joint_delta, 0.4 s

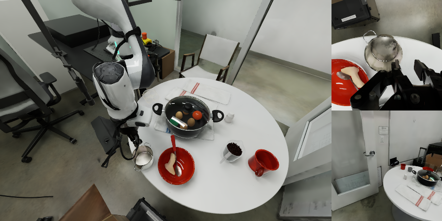R joints -48 55 9 -94 -13 148 -108, 511 -423 129, 0 -1 -100, -97 24 0, 30. Camera 775 -556 631, -40 53 -75, 79 61 1

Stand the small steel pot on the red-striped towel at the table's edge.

R492535507530492502468501
